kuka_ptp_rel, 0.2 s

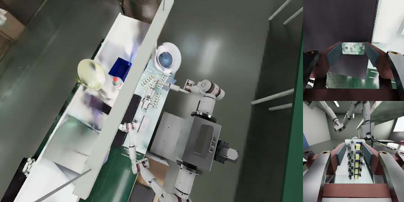R joints 114 -72 -98 -63 110 92 -93, 438 -143 177, 0 100 1, 100 0 0, 41. L joints -125 -95 149 -84 -14 104 32, 570 123 79, 23 10 -97, -97 3 -23, 53. Camera 292 60 1418, 8 -23 -97, -93 -36 0

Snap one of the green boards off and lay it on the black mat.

R: GRIP(0.0)
L: PTP_REL {A1 -0.12, A2 -0.01, A3 0.16, A4 0.22, A5 0.23, A6 0.17, A7 -0.18}
L: GRIP(63.8)
